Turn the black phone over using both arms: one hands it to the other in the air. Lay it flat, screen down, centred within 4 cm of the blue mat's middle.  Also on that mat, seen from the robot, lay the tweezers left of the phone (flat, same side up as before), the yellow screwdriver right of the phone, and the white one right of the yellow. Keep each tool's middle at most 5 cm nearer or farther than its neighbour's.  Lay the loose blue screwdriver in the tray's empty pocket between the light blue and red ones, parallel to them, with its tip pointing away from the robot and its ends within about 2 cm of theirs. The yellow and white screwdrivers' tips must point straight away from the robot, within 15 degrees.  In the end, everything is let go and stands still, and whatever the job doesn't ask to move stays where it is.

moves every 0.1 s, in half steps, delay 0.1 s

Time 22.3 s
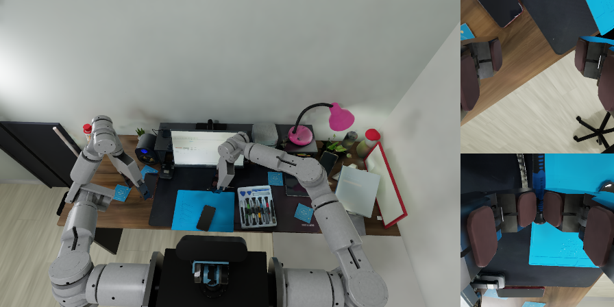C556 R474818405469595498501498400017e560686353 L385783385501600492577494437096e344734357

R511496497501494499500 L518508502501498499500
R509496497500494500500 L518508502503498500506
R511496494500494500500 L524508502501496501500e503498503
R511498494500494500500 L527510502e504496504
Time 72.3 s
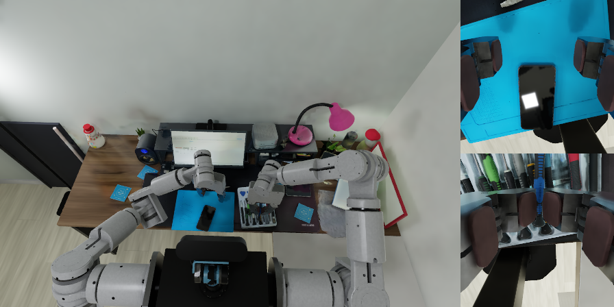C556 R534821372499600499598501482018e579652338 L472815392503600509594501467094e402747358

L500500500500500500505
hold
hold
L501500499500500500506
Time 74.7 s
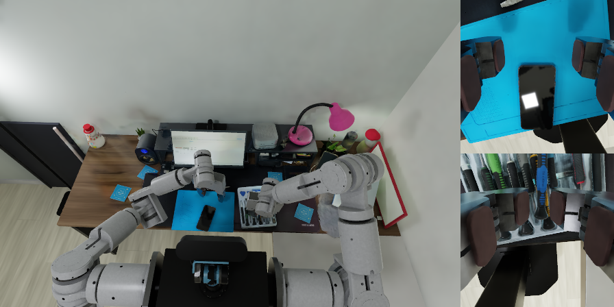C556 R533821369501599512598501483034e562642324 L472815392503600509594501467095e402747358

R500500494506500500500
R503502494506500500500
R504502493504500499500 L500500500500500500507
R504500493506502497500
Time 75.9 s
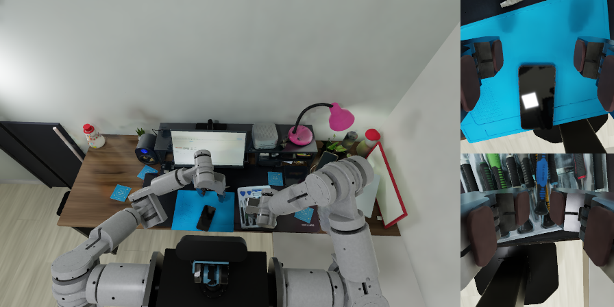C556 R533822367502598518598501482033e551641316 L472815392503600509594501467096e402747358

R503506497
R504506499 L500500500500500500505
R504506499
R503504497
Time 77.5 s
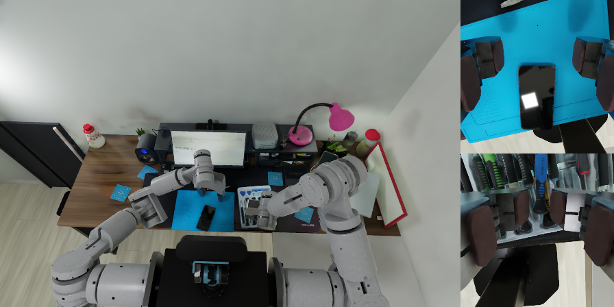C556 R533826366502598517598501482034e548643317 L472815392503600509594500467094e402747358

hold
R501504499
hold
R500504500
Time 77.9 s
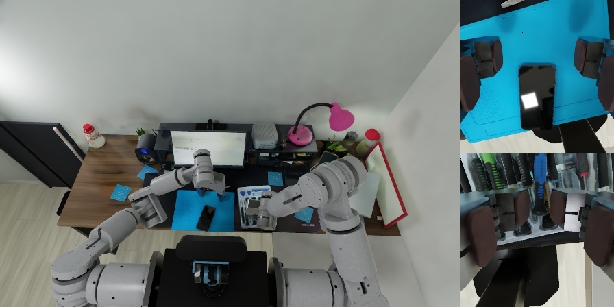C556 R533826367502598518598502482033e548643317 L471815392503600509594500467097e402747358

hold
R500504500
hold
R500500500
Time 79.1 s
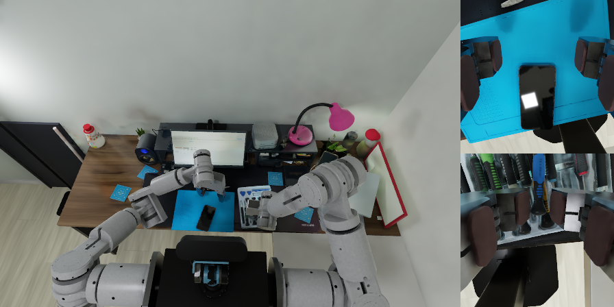C556 R533826366502598518598501482034e547643317 L471815392503600509594500467096e402747358

hold
L500500500500500500506
hold
hold
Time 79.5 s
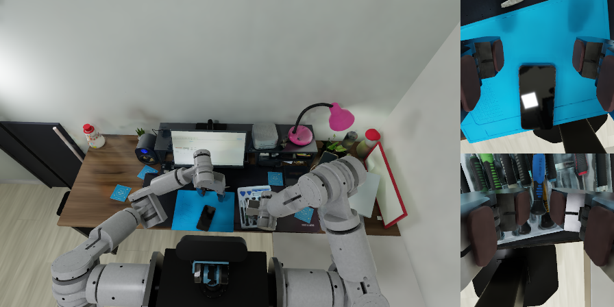C556 R533826366502598518598501482034e547643317 L471815392503600509594500467094e402747358

hold
hold
hold
hold
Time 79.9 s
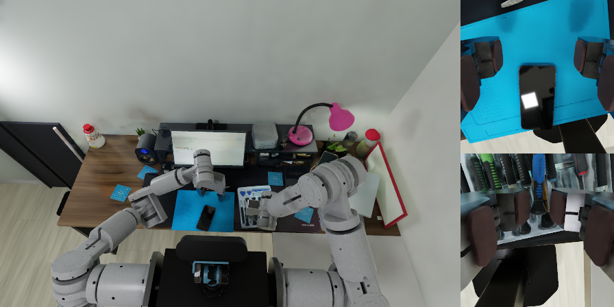C556 R533826366502598518598501482034e547643317 L471815392503600509594500467097e402747358

hold
hold
hold
hold
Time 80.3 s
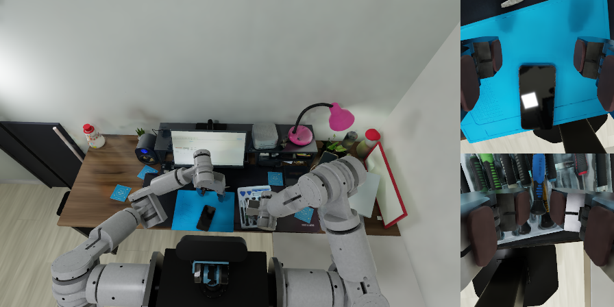C556 R533826366502598518598501482034e547643317 L471815392503600509594500467094e402747358

L500500500500500500505
hold
hold
L500500500500500500506
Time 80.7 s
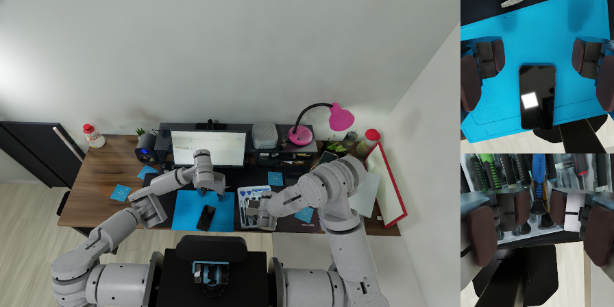C556 R533826366502598518598501482034e547643317 L471815392503600509594500467095e402747358

hold
hold
L500500500500500500507
hold
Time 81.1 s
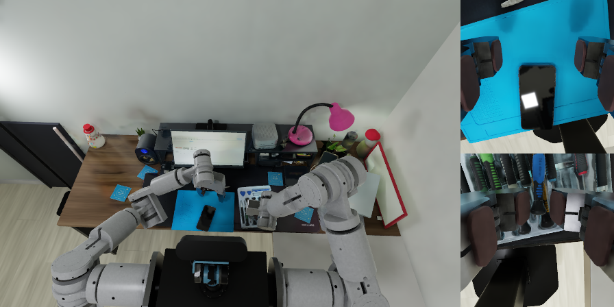C556 R533826366502598518598501482034e547643317 L471815392503600509594500467096e402747358

hold
L500500500500500500505
hold
hold
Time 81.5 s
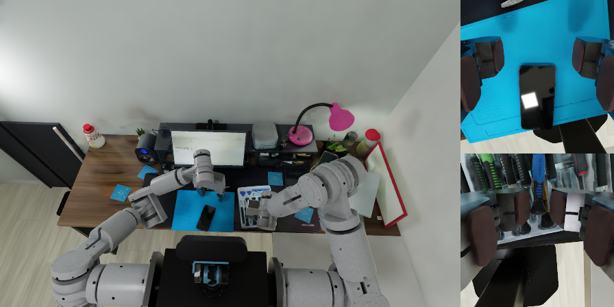C556 R533826366502598518598501482034e547643317 L471815392503600509594500467093e402747358

L501500499500500500505
hold
hold
hold
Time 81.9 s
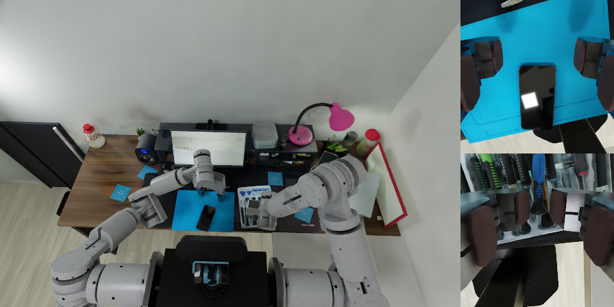C556 R533826366502598518598501482034e547643317 L471815392503600509594500467096e402747358

hold
hold
hold
hold
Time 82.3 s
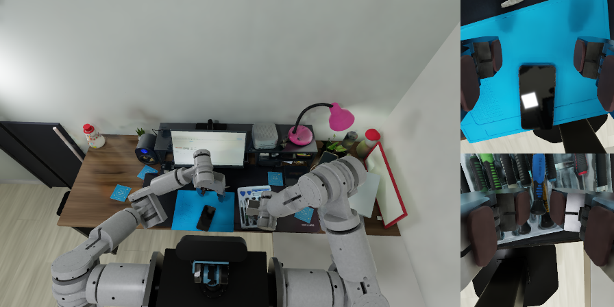C556 R533826366502598518598501482034e547643317 L471815392503600509594500467094e402747358

L500500500500500500505
hold
hold
L500500500500500500506
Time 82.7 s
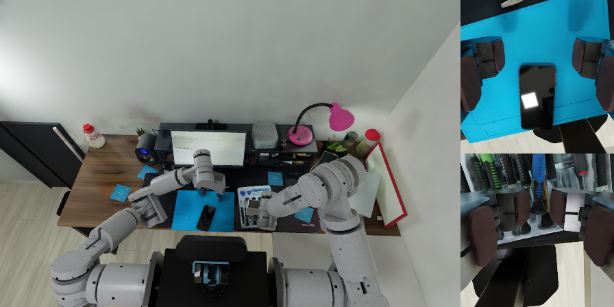C556 R533826366502598518598501482034e547643317 L471815392503600509594500467095e402747358

hold
hold
L500500500500500500507
hold
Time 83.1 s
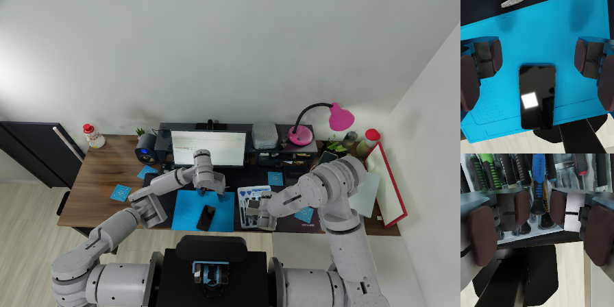C556 R533826366502598518598501482034e547643317 L471815392503600509594500467096e402747358

hold
L500500500500500500506
hold
hold
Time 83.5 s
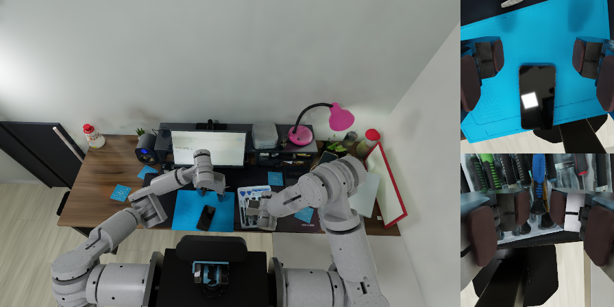C556 R533826366502598518598501482034e547643317 L471815392503600509594500467094e402747358

hold
hold
hold
hold
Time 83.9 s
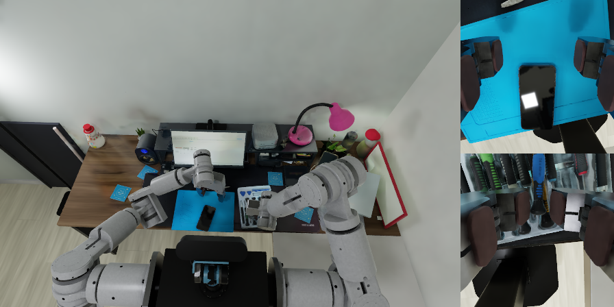C556 R533826366502598518598501482034e547643317 L471815392503600509594500467096e402747358

R499500501
R500500503
R501500504
R501500504
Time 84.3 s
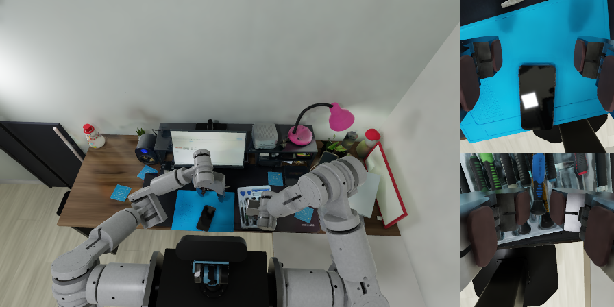C556 R534826366502598518598501482034e548643317 L471815392503600509594500467094e402747358

L500500500500500500505
R499502501
hold
R500502500 L500500500500500500506
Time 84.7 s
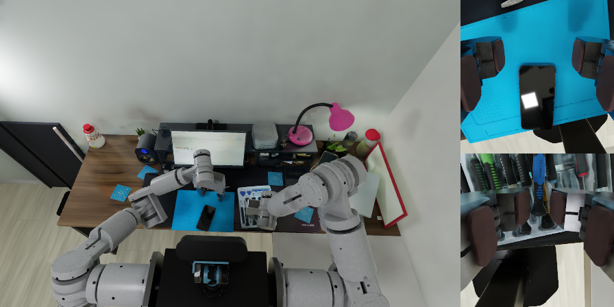C556 R533826367502598517598501482033e548643317 L471815392503600509594500467095e402747358

R501504501
hold
R500500500 L500500500500500500507
R500500500
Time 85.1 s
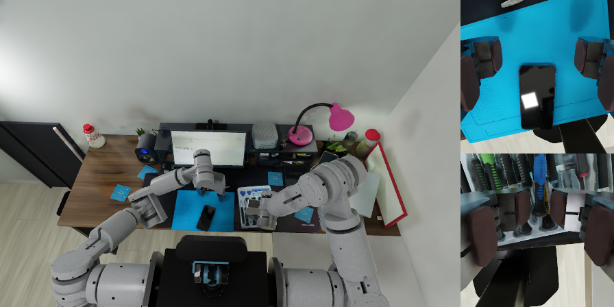C556 R533826367502598518598501482033e548644317 L471815392503600509594500467096e402747358

hold
L500500500500500500505
hold
hold
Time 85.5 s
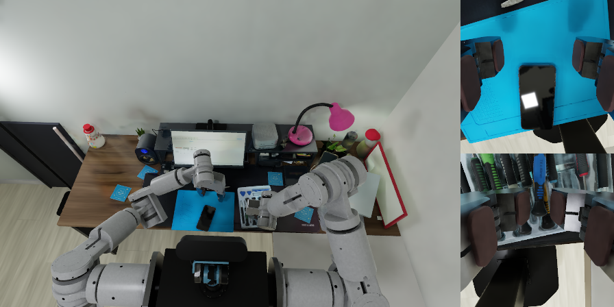C556 R533826367502598518598501482034e548644317 L471815392503600509594500467093e402747358

hold
hold
hold
hold
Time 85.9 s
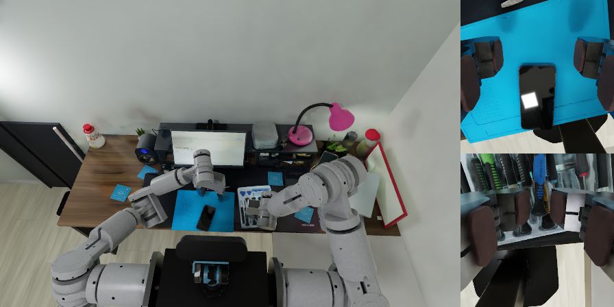C556 R533826367502598518598501482034e548644317 L471815392503600509594500467096e402747358

hold
hold
hold
hold
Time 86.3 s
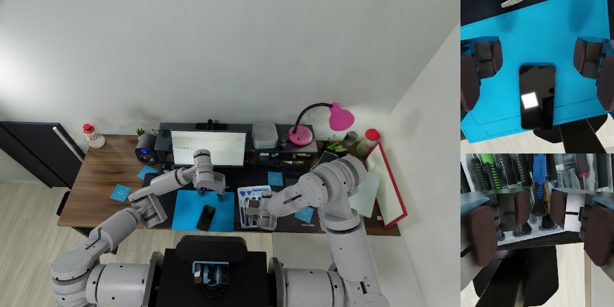C556 R533826367502598518598501482034e548644317 L471815392503600509594500467094e402747358

L500500500500500500505
hold
hold
L500500500500500500507
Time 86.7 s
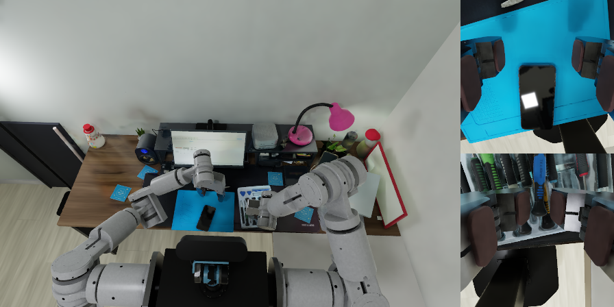C556 R533826367502598518598501482034e548644317 L471815392503600509594500467094e402747358

hold
hold
L500500500500500500506
hold
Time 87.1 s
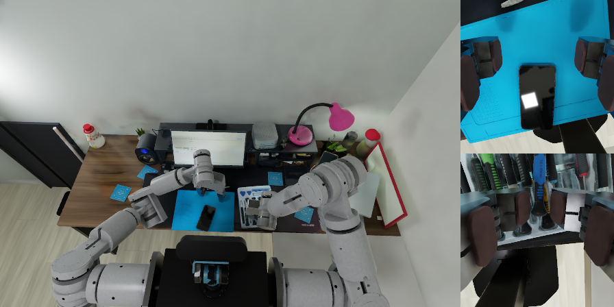C556 R533826367502598518598501482034e548644317 L471815392503600509594500467096e402747358

hold
L500500500500500500506
hold
hold
